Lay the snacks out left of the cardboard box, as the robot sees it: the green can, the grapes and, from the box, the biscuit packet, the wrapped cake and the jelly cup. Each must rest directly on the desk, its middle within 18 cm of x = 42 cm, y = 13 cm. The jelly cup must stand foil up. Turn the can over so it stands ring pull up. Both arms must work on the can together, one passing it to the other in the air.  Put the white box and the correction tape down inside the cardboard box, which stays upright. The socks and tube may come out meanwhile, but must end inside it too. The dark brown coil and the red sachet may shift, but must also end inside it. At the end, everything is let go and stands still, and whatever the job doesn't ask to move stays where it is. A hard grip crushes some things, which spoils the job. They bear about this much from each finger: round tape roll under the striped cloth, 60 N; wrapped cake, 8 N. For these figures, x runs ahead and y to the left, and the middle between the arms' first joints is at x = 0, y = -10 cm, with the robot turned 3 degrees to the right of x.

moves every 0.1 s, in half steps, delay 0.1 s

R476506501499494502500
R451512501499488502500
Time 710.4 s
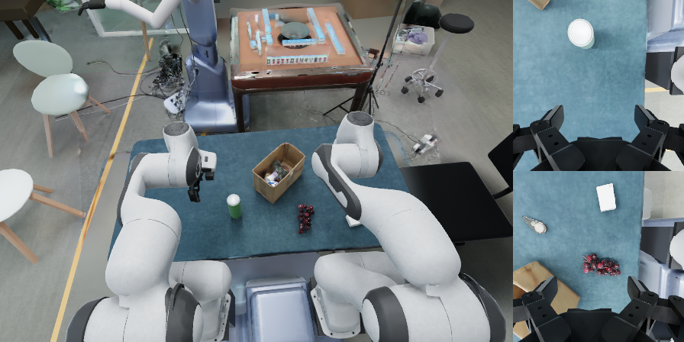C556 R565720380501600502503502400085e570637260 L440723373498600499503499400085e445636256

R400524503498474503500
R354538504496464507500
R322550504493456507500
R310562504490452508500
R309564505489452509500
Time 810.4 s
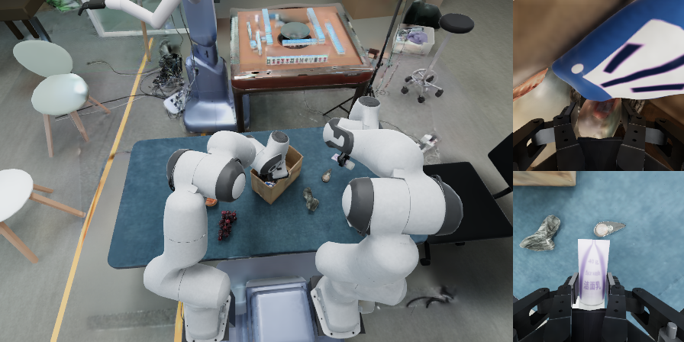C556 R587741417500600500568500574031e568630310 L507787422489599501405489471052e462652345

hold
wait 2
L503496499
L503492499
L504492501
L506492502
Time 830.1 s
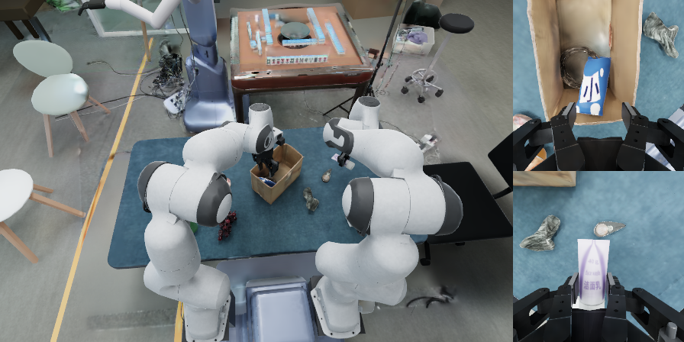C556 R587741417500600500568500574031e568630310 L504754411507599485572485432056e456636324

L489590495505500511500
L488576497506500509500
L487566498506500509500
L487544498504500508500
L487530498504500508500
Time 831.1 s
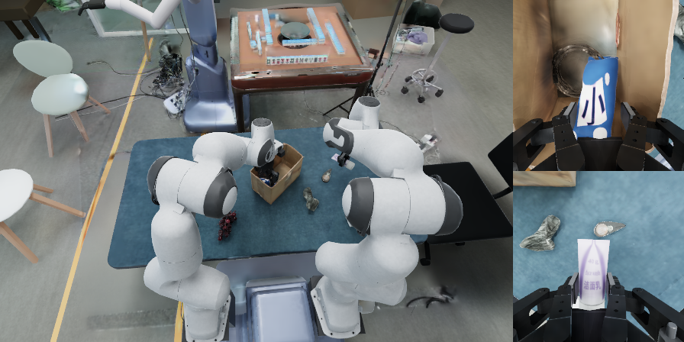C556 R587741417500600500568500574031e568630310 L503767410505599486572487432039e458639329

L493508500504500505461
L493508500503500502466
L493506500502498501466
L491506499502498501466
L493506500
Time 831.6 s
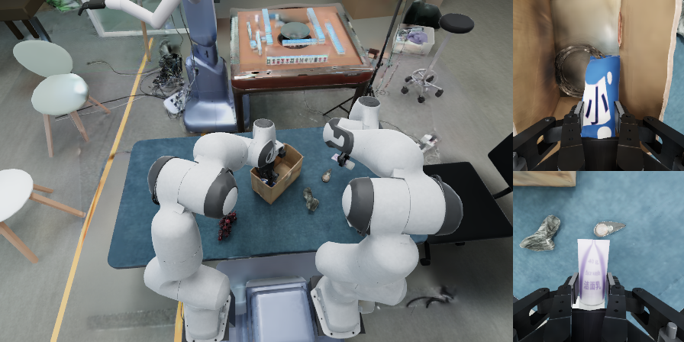C556 R587741417500600500568500574031e568630310 L504768410503599487572489432034e458639329

L493506500
L493506500
L492504502
L492504502
L492504502
L492504502
L492504502
L492504502
L492504502
L492488509504500505490
L493474517507500507490
L492436523514500514490
L490400529518498519490
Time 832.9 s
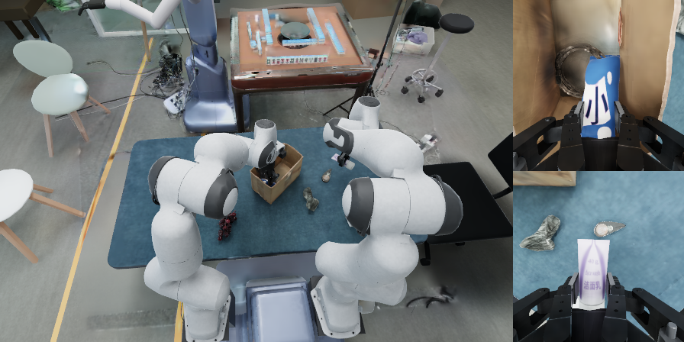C556 R587741417500600500568500574031e568630310 L503767411500599490572493431034e458639327

L492352526518498517490
L496316514513498513490
L494292501506500509490
L492282494
L487296491
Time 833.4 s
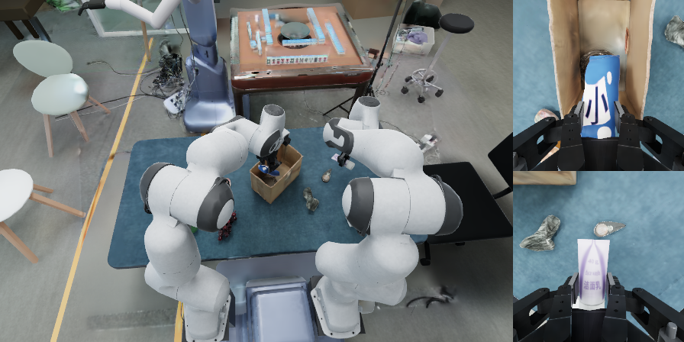C556 R587741417500600500568500574031e568630310 L503740416492600499573505432034e456634318

L485314490498502499490
L456362487501506491490
L428402486504512483490
L379444480508516474490
L344470471512520464490
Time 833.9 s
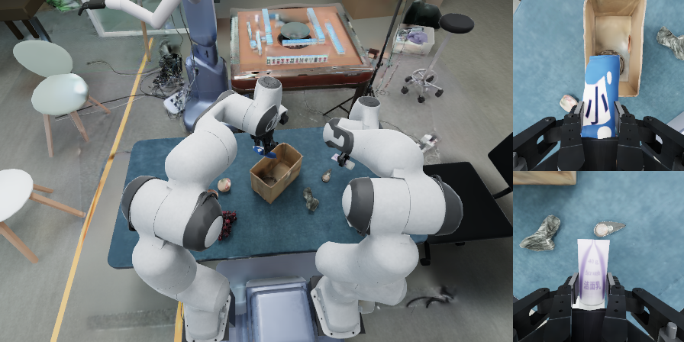C556 R587741417500600500568500574031e568630310 L494716418494600505572508431034e450630306

L322484464516522458490
L315488457520522456490
L322486454523522455490
L332482456525522454490
L340484463527524456490
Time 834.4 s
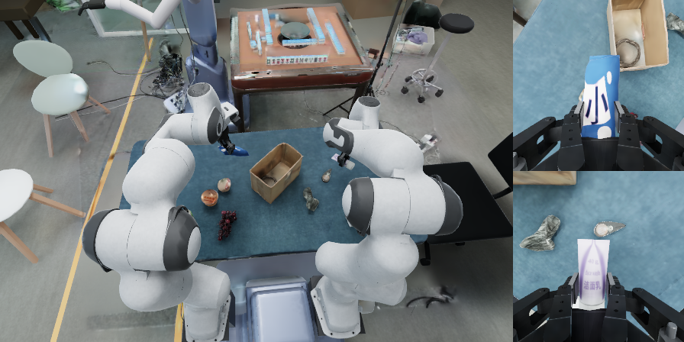C556 R587741417500600500568500574031e568630310 L457716416518597514564500423034e440629292

L342484470528524454490
L345496476530524455490
L349506481529522457490
L359532485526522457490
L367552491525522459490
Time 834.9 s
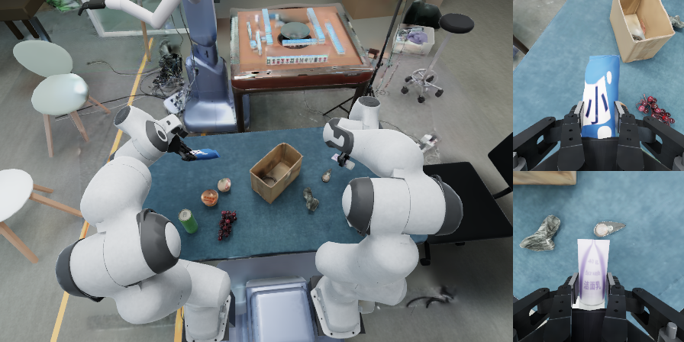C556 R587741417500600500568500574031e568630310 L423720411543586526554498416034e432629289

R474502507503508499490 L381586502522522464490
R448506516503516499490 L391610516520520470490
R397512532507530497490 L414636529516518479490
R355518548509540497490 L431654536513516484490
R325522561513546494490 L456668538509512489490
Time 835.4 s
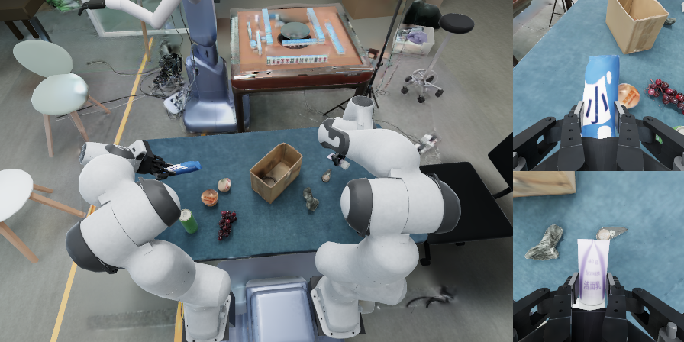C556 R576741420501600501576499565031e567630311 L402742406559575530547498412034e431633309

R317526566513550494490 L473674537509512489490
R319528570513552492490 L489670538508510491490
R323528572512552493490 L498660539509508489490
R340528571511548495490 L501630542511506491490
R354528568512544496490 L502602544514504490490
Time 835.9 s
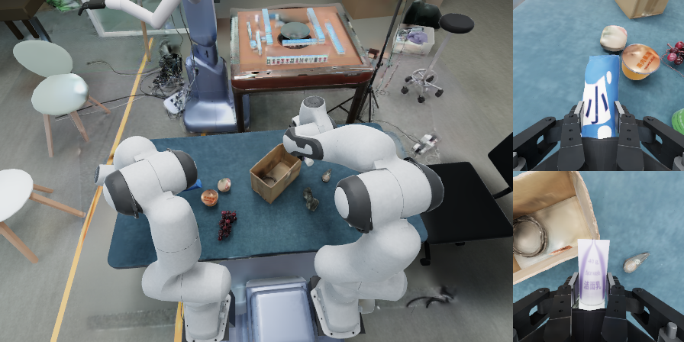C556 R541745429507600507593491535031e565632320 L399777405561575526544495410034e432645338

R392524558509534497490 L501566546516502491490
R421520546507526497490 L500542548518502491490
R457512532504514498490 L501514549518502491490
R483506522502506497490 L501500546518502491490
R498502513 L502496544517500492490
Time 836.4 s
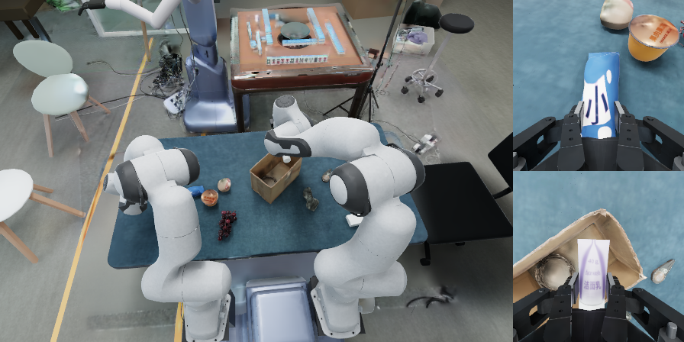C556 R525748436507599509598491519031e564636330 L399787406562575525543495410034e430653347

R503500509502500494490 L503494543517500492490
R503500507502500494490 L504494541516500491531
R503502507503500495490 L504494541516500491531
R499502504 L506494535513500492531
R498504503 L503494524509500494523
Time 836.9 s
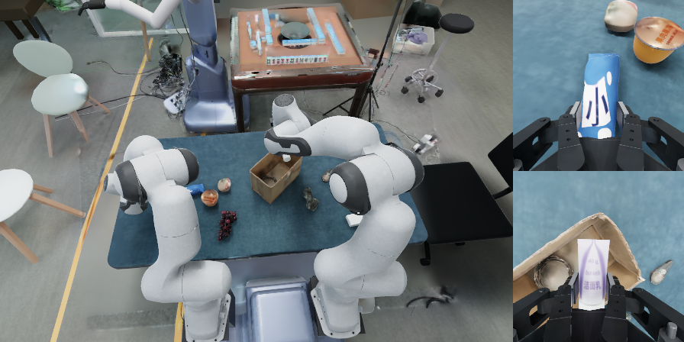C556 R526748437509599510598489519031e564636331 L399787409563572528543498410054e429654348

R496502502 L501494513505500496511
R498502503 L502494504
L503494499
L502496497
L502496497
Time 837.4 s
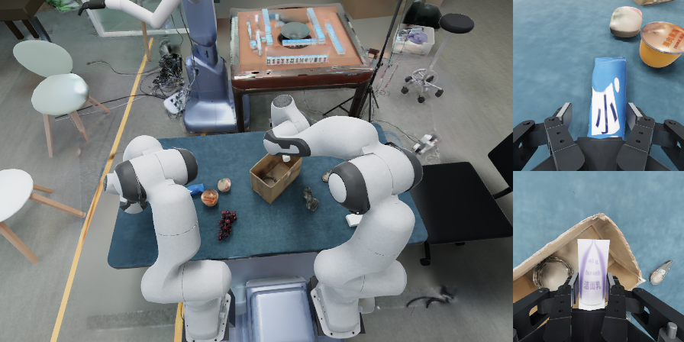C556 R525748437509599510598489519031e564637332 L399787411564570530543499410065e428655349

L502496497
L502496497
L502496497
L502496497
L502498497
L502498497
L502498497
R501522498 L485478490
R501544498 L469460482
R501584498 L448428470499500504500
R501614496 L434400461496502509500
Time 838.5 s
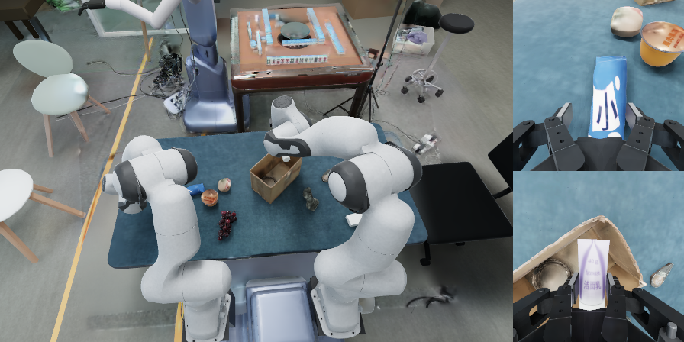C556 R525752438509599511597489519031e564639335 L396785410563571531544500410065e428653346

R500636493 L439360462486502524500
R500642493 L453330466478502536500
R499636494 L472322477476500547500
R501626496 L489328483478500551500
R499600497 L504366486484498542500
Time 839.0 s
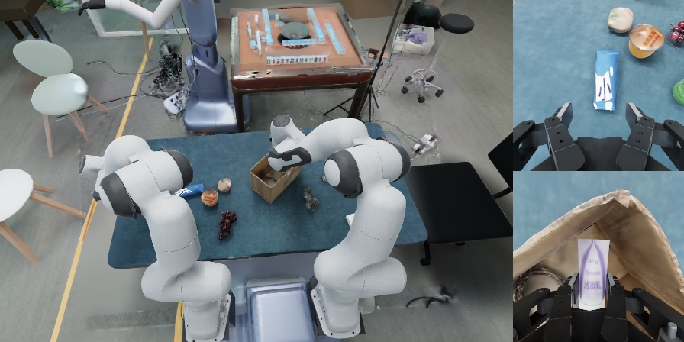C556 R525778437509599510597489520031e565646347 L383758406547586520542499409065e430641331

R500576500 L507404486488498533500
R499550504 L504452483492498519500
R499534509 L498484484494498513500
R499516512 L494502487496498509500
R499504512 L492508490494498508500
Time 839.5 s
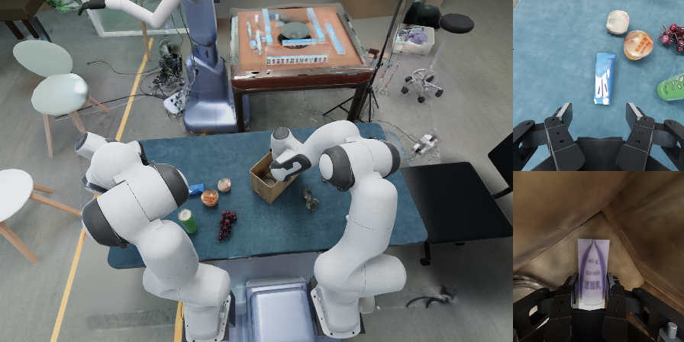C556 R525790436509599509597489520031e564652354 L385746405538591518543500410065e432633315

R501498510 L494506494496500509500
R501496510 L493502496496500509500
R500496507501502498516 L495500497497500508500
R501498503501502498516 L499496497
R500500500498500499516 L501496498
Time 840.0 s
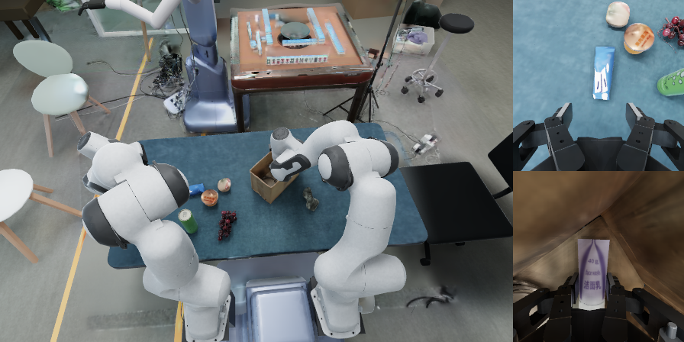C556 R525790438509599511598489519038e563653354 L384747404534593516542499409065e433633315

R501502498498500499509 L502494497
L502496497
R502502497 L501496498
hold
hold
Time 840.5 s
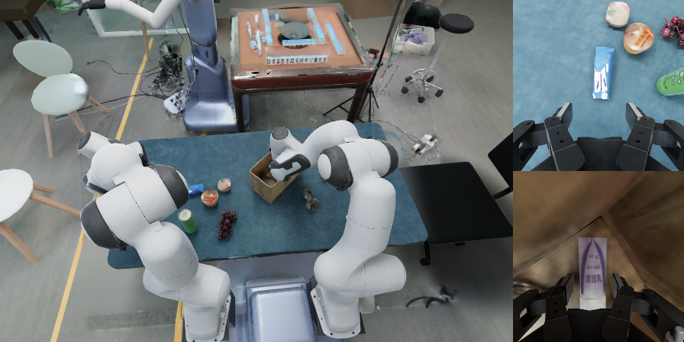C556 R525790437509599510598489519047e563653354 L384746404535592516543500410065e432632314

hold
hold
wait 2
R498472499
R498446499
R499392497
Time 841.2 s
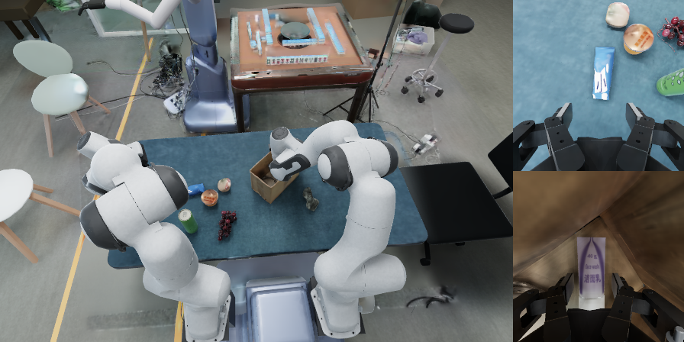C556 R525789438510599510597488519047e563651352 L384746404535592516543500410065e432632313

R502342494
R508300488
R514280483
R535298461501510503500
R553326442501522503500
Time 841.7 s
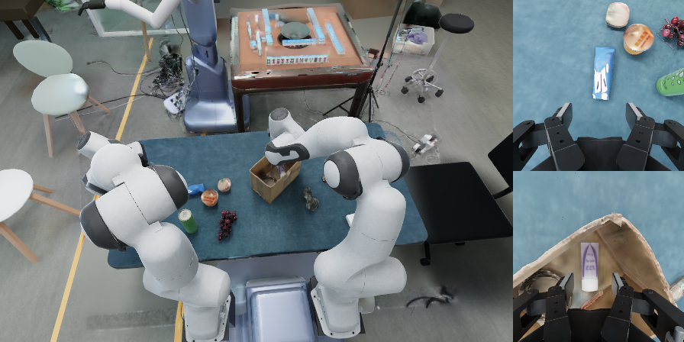C556 R524759440510599510598488517047e564642340 L384746404535592516543500410065e432632313

R594384409499542504500
R628434379498558506500
R654476355499570509500
R667496342499580509500
R668500340502584508500
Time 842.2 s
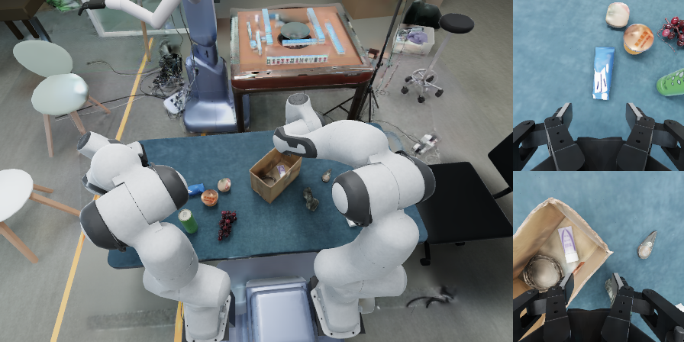C556 R544744426509600504598492484047e564632318 L384746404535592516543500410065e432632313

R663498342504586508500
R658496346507586507500
R654494348507586507500
R651494348509586508528
R648496349509588508528
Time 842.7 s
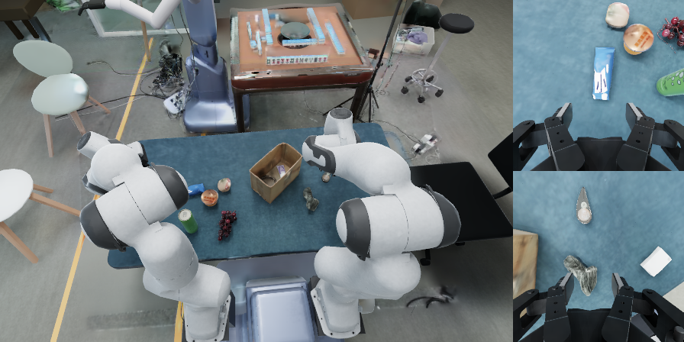C556 R575744402506600499577494436049e562629297 L384746404535592516543500409065e432632313

R646506349507588507526
R641518349506586509514
R617560367506576509500
R595598386506564509500
R554628423506544506500
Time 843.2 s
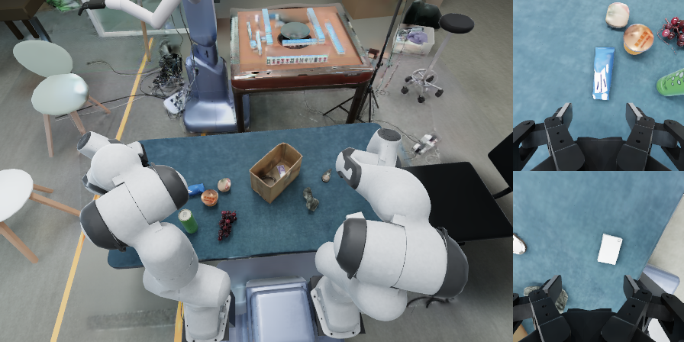C556 R603748380502600498538497407075e561630286 L384746404535592516543500410065e432632313

R523646451505530503500
R502630475502518504500
R494610487501510503500
R496572492501508503500
R499540494501506503500
